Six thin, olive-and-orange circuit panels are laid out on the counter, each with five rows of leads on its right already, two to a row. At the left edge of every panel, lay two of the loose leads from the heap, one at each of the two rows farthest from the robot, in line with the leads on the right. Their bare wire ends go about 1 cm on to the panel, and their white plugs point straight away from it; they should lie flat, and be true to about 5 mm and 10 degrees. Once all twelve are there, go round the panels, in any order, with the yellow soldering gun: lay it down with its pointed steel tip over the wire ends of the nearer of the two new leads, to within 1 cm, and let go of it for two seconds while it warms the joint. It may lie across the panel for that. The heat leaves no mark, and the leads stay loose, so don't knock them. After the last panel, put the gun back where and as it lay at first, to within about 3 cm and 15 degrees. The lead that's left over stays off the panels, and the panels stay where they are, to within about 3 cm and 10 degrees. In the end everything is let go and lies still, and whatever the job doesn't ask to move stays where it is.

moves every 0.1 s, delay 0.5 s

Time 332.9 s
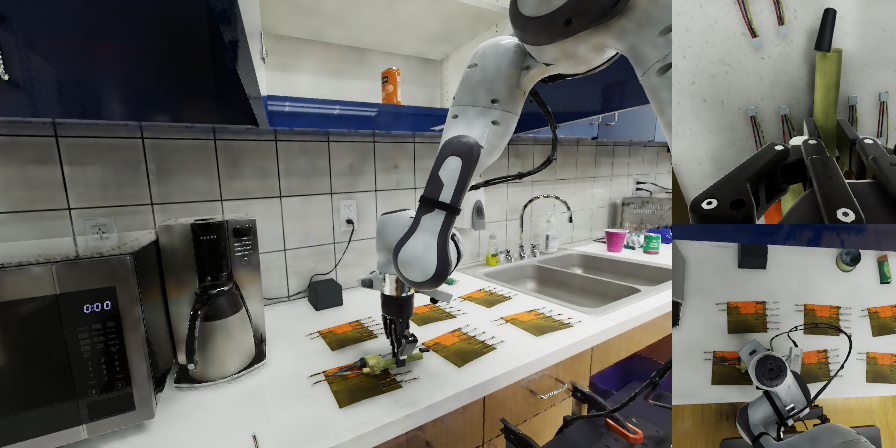C508 R529598399500600500525500403018e582443353

R502501498
R502501498
R502501498
R502501498
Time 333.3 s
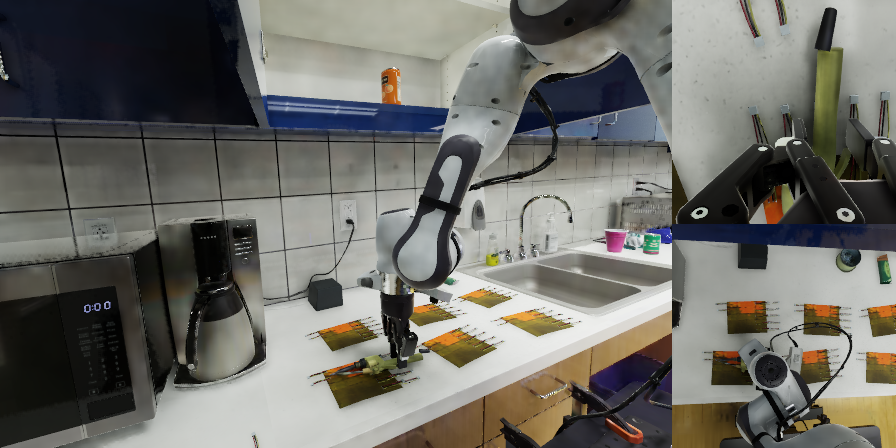C508 R529598399499600500525500403035e582443353

R501501498
hold
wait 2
R500501500
R500502500
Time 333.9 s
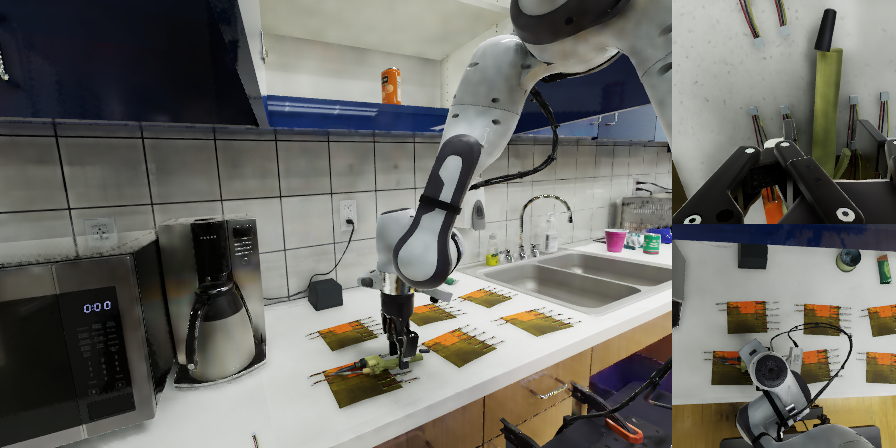C508 R529598399499600500524500403049e582442353

R500502500
R500502500
R499502500
R499502500
R499502500
R499502500
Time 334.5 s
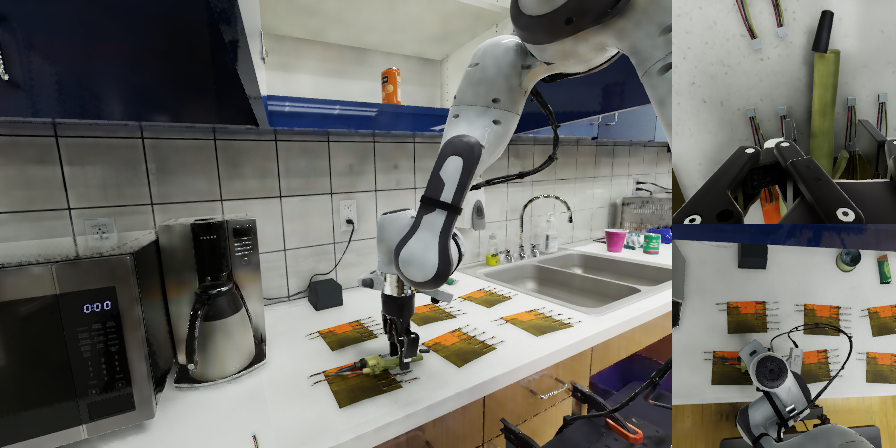C508 R530598398499600500525500403049e582442353

R499502500
hold
hold
hold
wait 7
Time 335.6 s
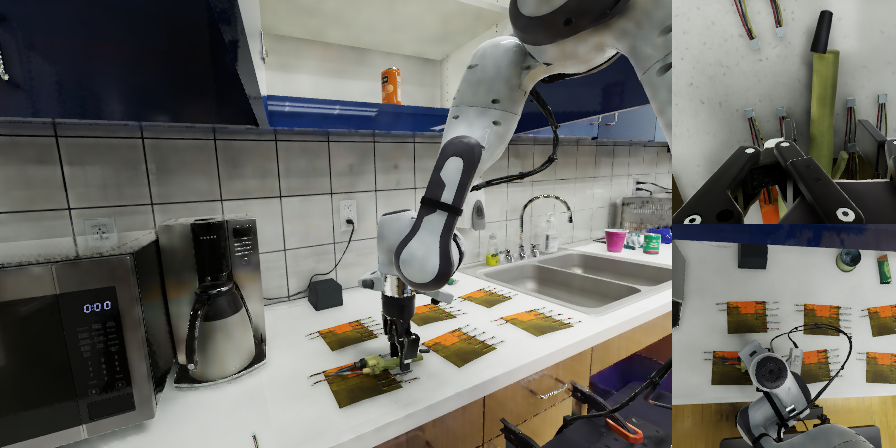C508 R530598398499600500525500403049e582443353

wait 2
R499500501500500500460
R500500501500500499460
R500500500500500499460
R500500500499500499464
R501500499499500500473
R501500499499500500482
R501500499499500500482
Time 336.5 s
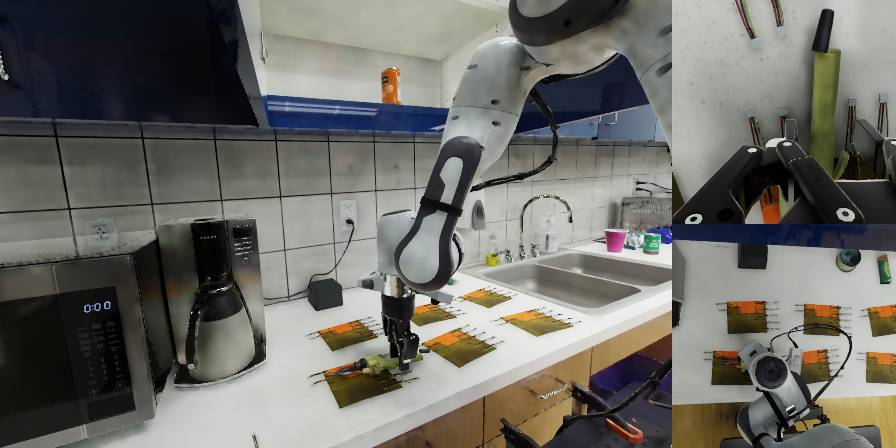C508 R530598398499600500525500403042e582443353

R501500499499500500482
hold
hold
hold
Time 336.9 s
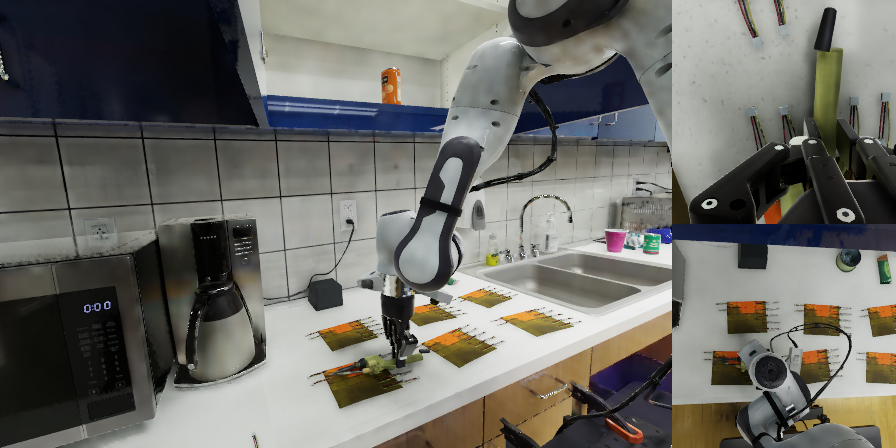C508 R529598399499600500525500403018e582443353

hold
R501491500
R501482501
R499474512
R498466522501498499490
R497468534502497499490
R496473540502497500490
R495482544
R494489545
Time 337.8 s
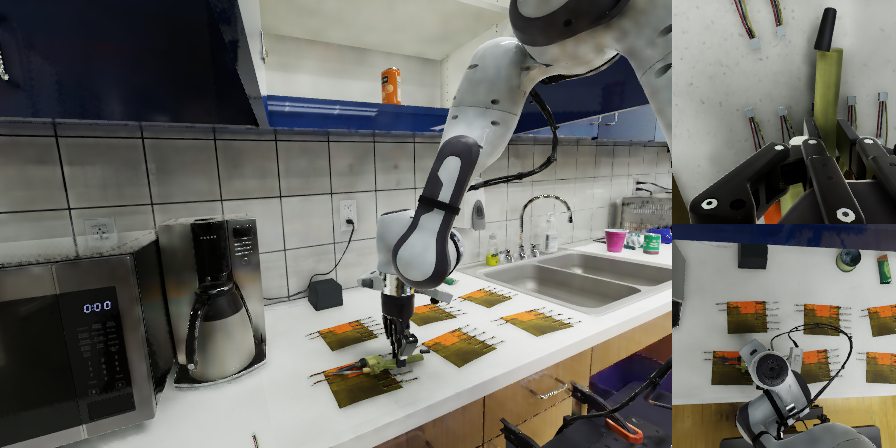C508 R529598399499600498524499403018e583443353

R492495545500498500490
R490499546500497500490
R490501548500497500490
R490502550
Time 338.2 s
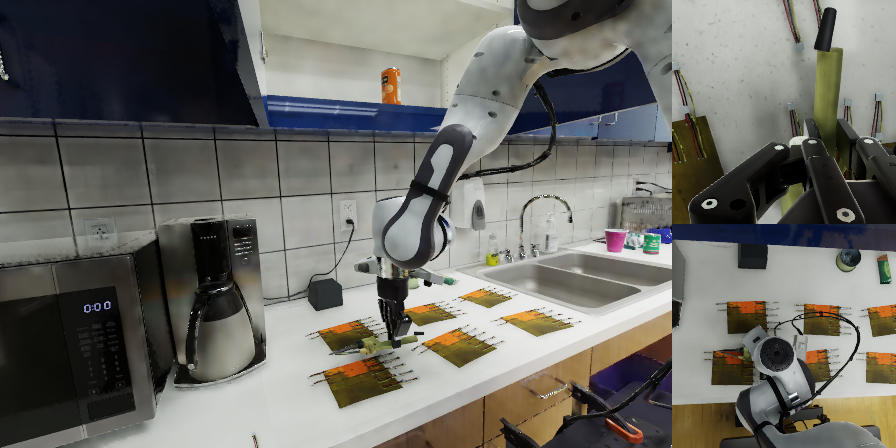C508 R529591408500600499525499403018e585442353

R491502551500497500490
R491503551501497499490
R491506548501497499490
R491508543
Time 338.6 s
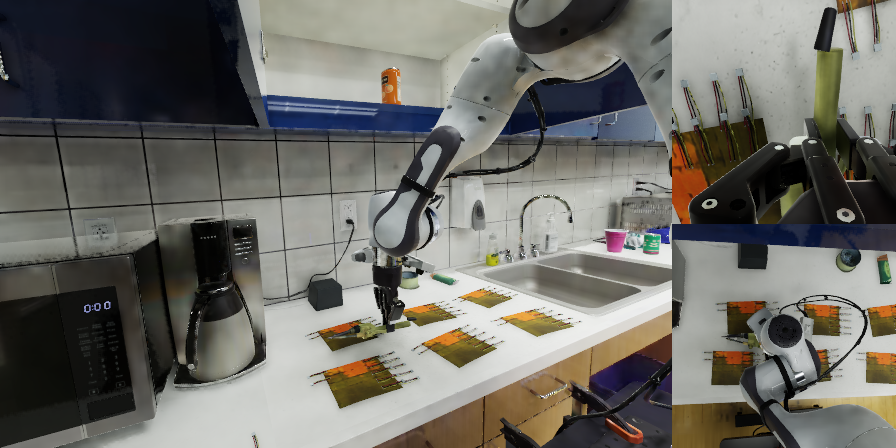C508 R527588421499600499527499404018e585444357

R492509537501497499490
R494506526
R496508519501498499490
R497509515502498499490
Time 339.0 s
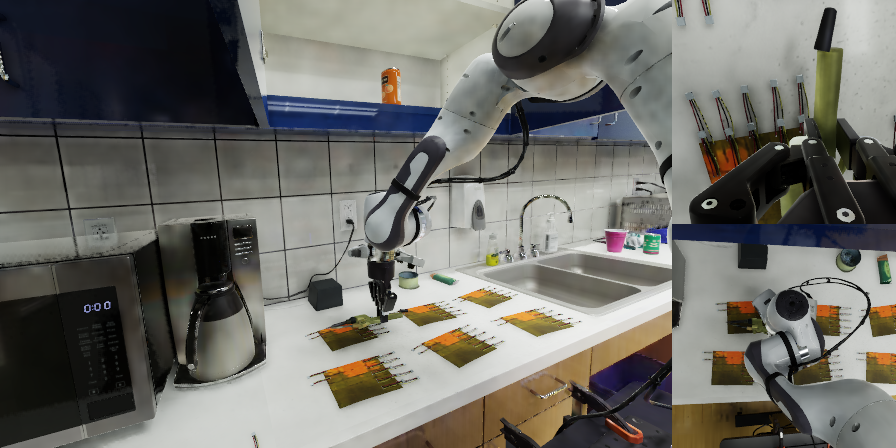C508 R526589434499600499528499404018e584450364

R498509513502498498490
R498508512502497498490
R498506511502497498490
R498505509502498498490
